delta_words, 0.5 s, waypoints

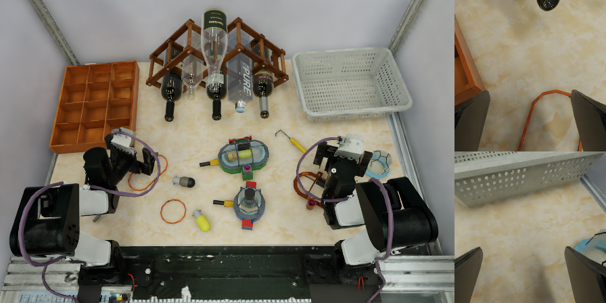R 306 875 484, 33 14 93, 94 -7 -33, 88. L -297 888 508, 36 27 89, 92 2 -38, 88. Camera 957, -3 87 48, 100 4 0

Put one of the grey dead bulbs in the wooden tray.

L right 38 up 11 near 25 tipnear 9 cw 21 tipleft 16 close 9
